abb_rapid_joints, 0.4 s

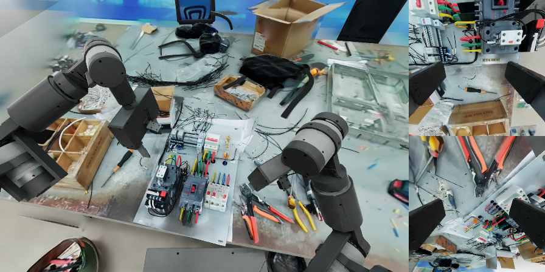R joints 127 -114 55 98 3 -131 14, 407 -181 166, 15 9 -98, -50 86 0, 86. L joints -144 -91 144 -80 -50 106 44, 515 171 210, -4 -14 -99, -97 26 0, 86. Torso joints 501. Base. Head 0 52. Camera 151 2 718, 61 0 -79, 0 -100 0
T_ROB_R: MoveAbsJ [126.5,-113.9,54.7,98.3,3.2,-131.0,14.1], vmax, fine, tool0;
T_ROB_R: g_MoveTo 86.0;
T_ROB_L: MoveAbsJ [-144.3,-91.3,144.2,-79.5,-50.5,106.0,43.5], vmax, fine, tool0;
T_ROB_L: g_MoveTo 86.0;
Set_torso [500.5];
Set_base [0.0,0.0,0.0];
Set_head [0.0,51.9];

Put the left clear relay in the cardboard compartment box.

Set_base [18.5,-5.3,0.3];
Set_head [0.0,51.7];
